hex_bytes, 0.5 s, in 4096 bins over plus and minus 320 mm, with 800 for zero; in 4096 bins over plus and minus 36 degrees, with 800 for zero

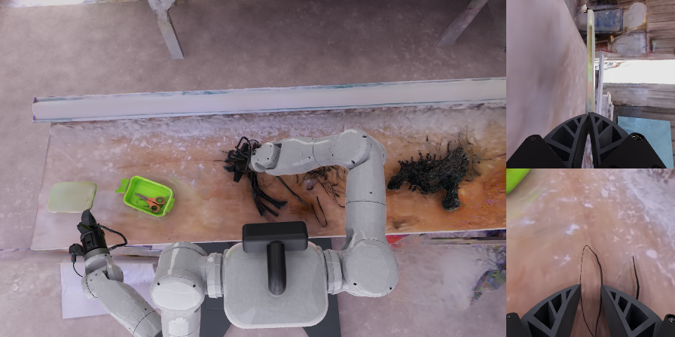R -115 1229 412, -69 70 17, 23 0 97, 21. L -585 1143 214, -44 25 86, -11 -97 22, 7. Camera 1239, -2 95 31, 100 2 0

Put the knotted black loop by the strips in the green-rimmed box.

8837F977C8047FB801FFF800800800800800800FFF
